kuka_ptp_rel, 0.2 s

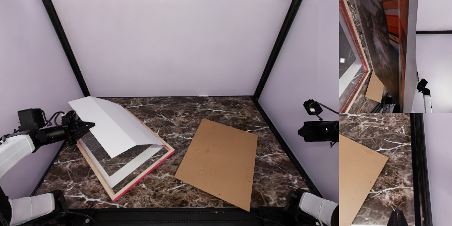R joints -29 55 55 -57 -21 -27, 235 -481 203, 63 1 -78, 0 -100 -1, 0. L joints 21 62 35 -16 77 -47, 268 325 216, 51 -85 -17, 8 -15 99, 1. Camera -177 16 671, 75 1 -66, 0 -100 -1

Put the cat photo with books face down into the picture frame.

L: PTP_REL {A1 1.00, A2 1.09, A3 -2.60, A4 3.03, A5 0.79, A6 -0.27}
L: GRIP(0.0)
